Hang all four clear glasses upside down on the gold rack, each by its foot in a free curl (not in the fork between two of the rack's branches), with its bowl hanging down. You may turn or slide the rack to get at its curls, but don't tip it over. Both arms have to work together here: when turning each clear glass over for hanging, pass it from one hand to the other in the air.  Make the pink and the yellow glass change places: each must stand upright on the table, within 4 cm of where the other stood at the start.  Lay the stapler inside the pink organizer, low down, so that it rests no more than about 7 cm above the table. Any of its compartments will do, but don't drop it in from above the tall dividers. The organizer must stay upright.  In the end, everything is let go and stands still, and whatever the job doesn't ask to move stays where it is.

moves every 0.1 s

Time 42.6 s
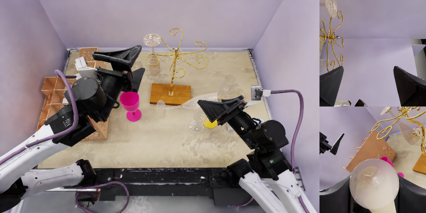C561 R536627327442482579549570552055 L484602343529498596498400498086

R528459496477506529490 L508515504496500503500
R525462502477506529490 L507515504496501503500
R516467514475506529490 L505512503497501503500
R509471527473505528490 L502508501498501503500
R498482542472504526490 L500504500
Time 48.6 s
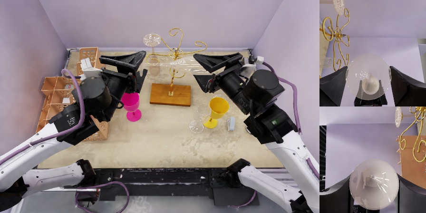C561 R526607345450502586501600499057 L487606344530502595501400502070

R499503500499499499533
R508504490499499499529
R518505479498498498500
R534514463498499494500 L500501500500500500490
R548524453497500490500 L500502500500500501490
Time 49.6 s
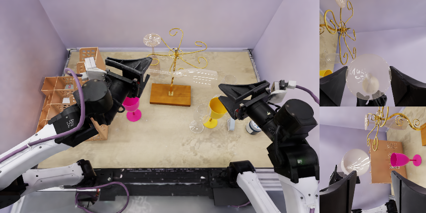C561 R549625329459518589531595494059 L490607339536505593517402498070

R524597480484494461500 L505509478507510537490
R528592479485494462500 L503515483507509539490
R530590479485493462500 L503521488507509541490
R534588482484492462500 L502524494508507543490
R536585483484492463500 L502524498508507543490
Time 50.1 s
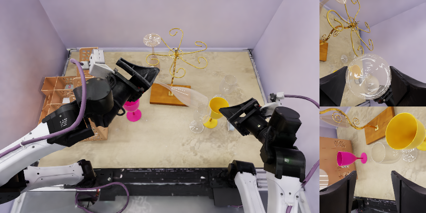C561 R562655325474548584568571480059 L492610335542512590554417487070

R539580488484490463500 L501521503509506543490
R542577492484490464500 L499519509509506542490
R546570501485490465500 L497516515510505541490
R549565509485490466500 L496515519510504541490
R546552518488489469500 L494513525510502541490
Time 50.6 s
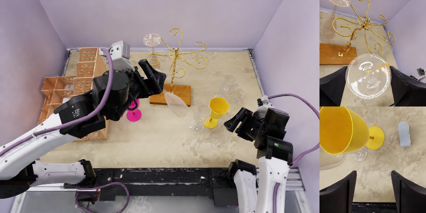C561 R577682325490570571590537477059 L495616339540522589583450475070

R543542523491489471500 L492511528510502540490
R535531523495491476500 L490509529509501538490
R530524521497492479500 L488508528508501535490
R522517515499494484500 L491505527507501530490
R516512510499496488500 L493504526506501526490
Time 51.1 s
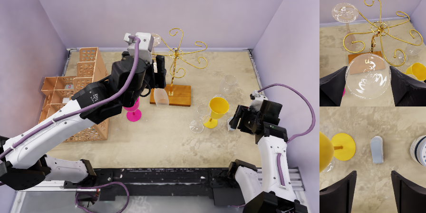C561 R588693333500577564598514483059 L495620350532527591595486471070

R509507504499497492500 L497501523504500519490
R504506500498498495500 L500499519502500513490
R501506497497498497500 L499496512501500508490
R500507495497498498500 L496496506501500506490
R500507495496499498500 L493497502501500505490
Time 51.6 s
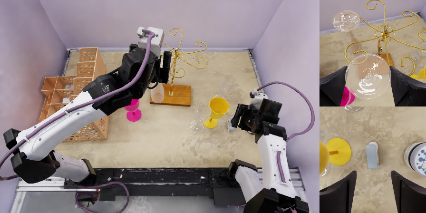C561 R590693335503575566598510485059 L497621356529528592596497471070

R500507494496499499500 L493497500500500504490
R499507494497499499500 L493497500500500503490
R499506495497499500500 L493497500500500503490
R499504495 L494497500
R499501497 L495498500
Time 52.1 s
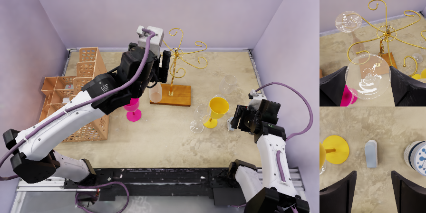C561 R590695334503577564599508486059 L496620356528528592596500471070

R499500498 L497499499
R499500498
hold
hold
hold
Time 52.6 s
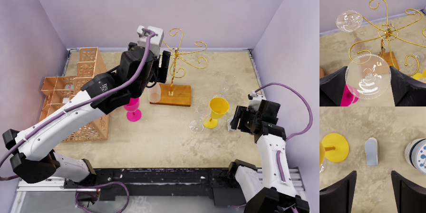C561 R590695333503578563599508486059 L495621356528529592596501471070

R500498501
R500498502
R500498502
R500498502
R500498502
R500498502
R501498502
R501498502
R500498502
R500498502
R500498501
R500498501
R500498501
hold
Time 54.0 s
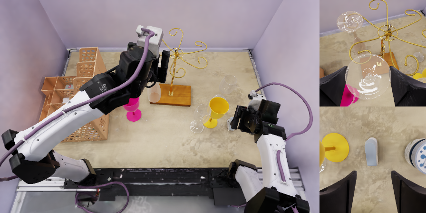C561 R590695334503578563599508486059 L495620356528529592596501471070

hold
hold
hold
R499505506501499500485 L504501507
R497511511502498499485 L508501513
R496519515501497499489 L512500518
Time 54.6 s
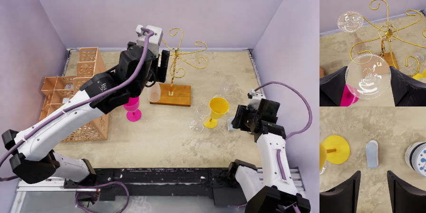C561 R589695336502577564599508488045 L495620357527529592596501471070

R496526515 L517500522
R498532511 L520499521
R500532510 L520499520
R501530509 L519497521
R501529509 L517496522
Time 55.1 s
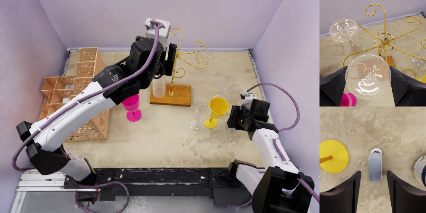C561 R588705340500578563599508490045 L501621364527530592596500471070

R501526507 L513496524
R500524506501502500500 L509498524
R501517503 L504498523
R501511501 L501498522
R501508499 L499498519
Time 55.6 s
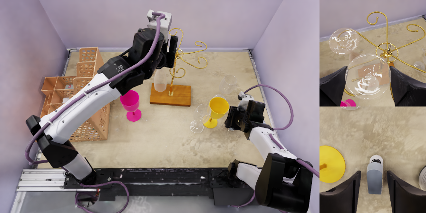C561 R588710342500577564599508490045 L501620371527530592596500472070

R501507497 L496498517
R500509495 L494499514
R500509494 L494499512
R500509494498501500465 L494499509
R500506496498501500465 L494500506
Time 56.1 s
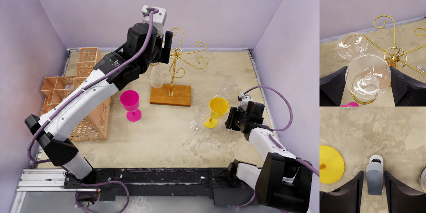C561 R587712342501577564599508489029 L497620375527530592596500472070

R500503498499501500475 L492500503
R500502498499500500488 L490501501
R499503497498500500488 L489500499
R499504495498500501488 L489498498
R499493493 L489497497
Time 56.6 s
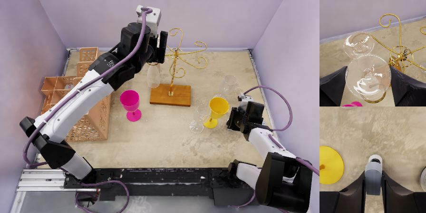C561 R588712342501577564599508489023 L493621376527530592596500472070

R500483490 L490499495
R501470485497500501490 L492500493
R503459484 L493500492
R501446480498501500490 L496500491
R496443471496502499490 L498500490
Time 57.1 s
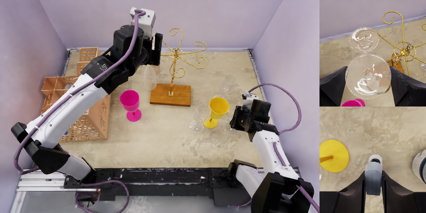C561 R588700338502577564599508487023 L490620373527530592596499472070

R479454454491502498490 L501501490
R467467441487503497490 L503502489
R457484439485501498490 L505502489
R460494443485503498490 L507502489
R466497455488505498490 L510503492
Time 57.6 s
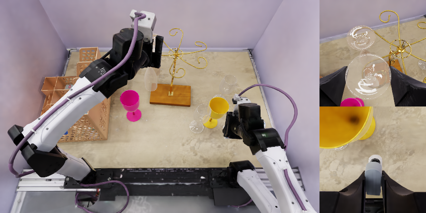C561 R571689322498582557600505496023 L491620370529528591595500470070

R467496466491506498490 L510503495
R465493476495507498490 L509505498
R461492483497507498490 L509507501
R451493488500507498490 L508512502
R442494492503507498490 L507517503
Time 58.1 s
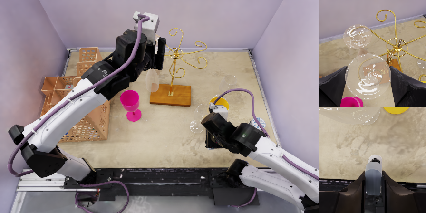C561 R550691311496588548600501505023 L493619368529528592595500470070

R433496495507508499490 L507523503
R427498499510509500490 L507527503
R423502501513510502490 L505524501
R421503503515509504490 L504517500
R427507502516508505490 L504508500502499498490
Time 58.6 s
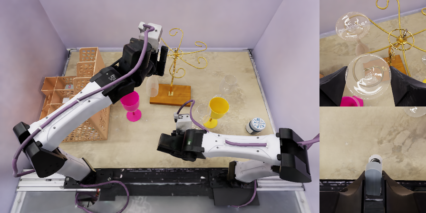C561 R520697306502585552600494505023 L494629369527531591595502470070

R434510502515507505490 L503500499502499497490
R449512502513506505490 L503499499
R459512503512505505490 L502500498
R473511505510504504490 L502501498
R482510507508503503490 L502501498
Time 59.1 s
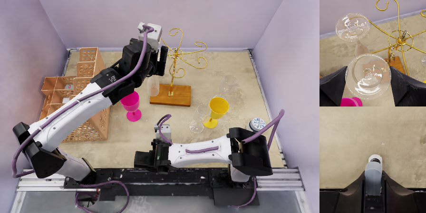C561 R503708303502580560600496502023 L494629369528530591596502470070

R489507508507502502490 L502501498
R494505509506501502490
R499505508506501500490
R503506507505501499490
R505504507505501497490
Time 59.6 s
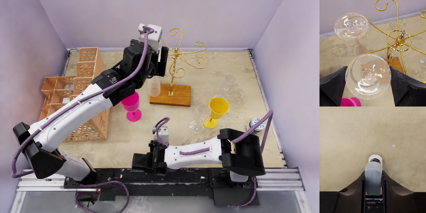C561 R500712303499579561600500501023 L495629369527529592596500471070

R506500506505500497490
R507500506504500497490
R508500505503500496490
R508500505503501496490
R508500505503501496490
R508500505503501496490
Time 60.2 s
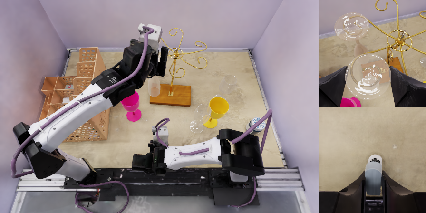C561 R499712304499578563600501500023 L495629369527529592596500471070

R508500504502500496490
R508500504502500496490
R507500503501500496490
R506500502501500497490
R505500501
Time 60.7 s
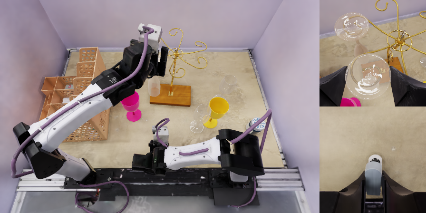C561 R500711305500577564600500500023 L495629369527529592596500471070

R505500500
R504500500
R504500500
R502500500
hold
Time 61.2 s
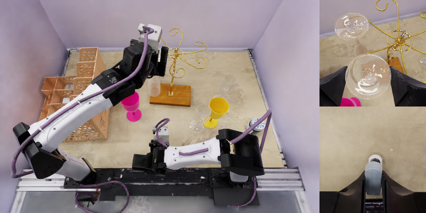C561 R500711305501576565600499500023 L495629369527529592596500471070

hold
R501500499499500499525
R501500499499500499525
R499500499499500500521
R495499499
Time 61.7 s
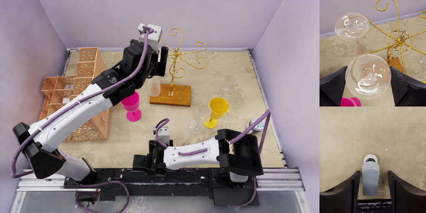C561 R503712305504576564600495500047 L495629369527529592596500471070

R493498499500500504500
R493498499500500504500
R493498500500500504500
R495498500500500503500
R497498500500500502500
R498484500 L500500500500500500518
R499470500 L500500500500500500518
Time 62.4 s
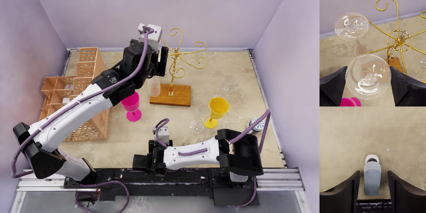C561 R502712305503576564600496500047 L495629369527529592596500471078

R501447507499501505540 L500501500500500501516
R504428513499503510540 L499502500
R517418524499506516530 L499495500
R530418532500508519500 L499488500
R542426535501509521500 L501477496499501501500
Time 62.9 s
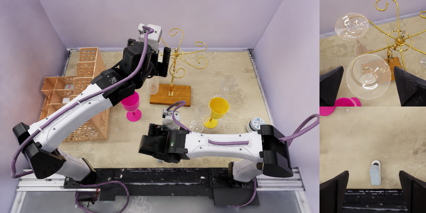C561 R505685313493575566598516492087 L494628369527529592596500471086

R548434534501509522500 L503467493499502502500
R552442531502509523500 L512470476497506504500
R551446529503509524500 L520485461495511508500
R548447526505509526500 L526509446491515512500
R544446524507509528500 L527520439490517515500
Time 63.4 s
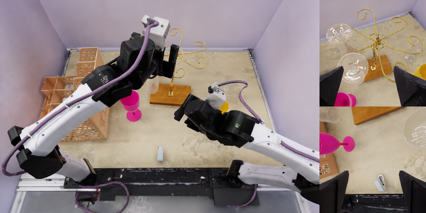C561 R528660327483566573583549475087 L502617356539530587591501459086

R540447523510509529500 L527527437490518515500
R537447521511509530500 L527527437490519514500
R534447520513508529500 L531534443490519514500
R532445519515508529500 L536543449489520514500
R530443518518507529500 L543555460488520515500
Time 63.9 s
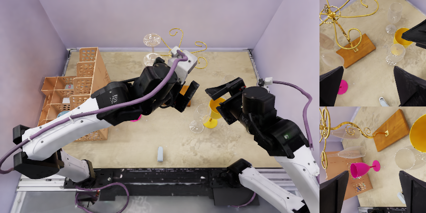C561 R551641336484547587553578467087 L516626333555544571576508436086

R529440516520507529500 L550568468486521516500
R531438515522507528500 L551578480485521517500
R531436514523507528500 L548580488485521517500
R531436509524505526500 L538571500486520514500
R529437505524503523500 L531561509487518510500
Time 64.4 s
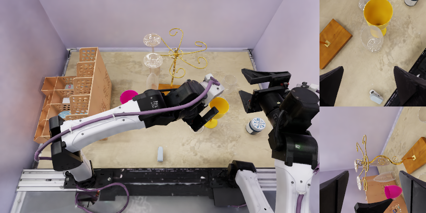C561 R572624341499524597519595477087 L533652326559565548558507419086

R524443500522500518500 L521545518489515506500
R518448498521498514500 L516532522491512502500
R509456496517496509500 L513519517494510500500
R504463497515495506500 L512511512496508499500
R500471498511494504500 L511504507498506498500
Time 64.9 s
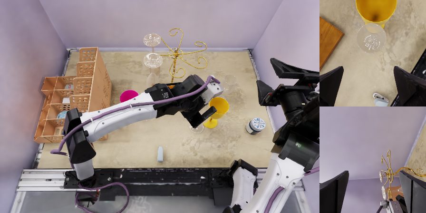C561 R583612341506508600501600492087 L535664332559572535550502413086

R499476498510494502500 L510500506499505498500
R496481499507494500500 L508499506499503499500
R494484500506495499500 L507500507
R493486500505495498500 L506500507
R494486501505496498500 L504503507
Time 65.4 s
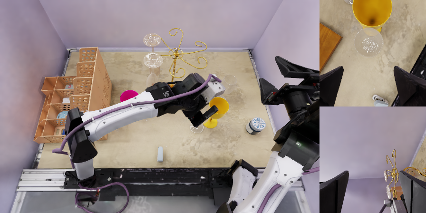C561 R584610340505505600499600495087 L537663332562571534547500412086

R495486501505496498500 L502504505
R495486501505496498500 L500504502
R495487500505496498500
R496489499504497498500
R497491498503498498500
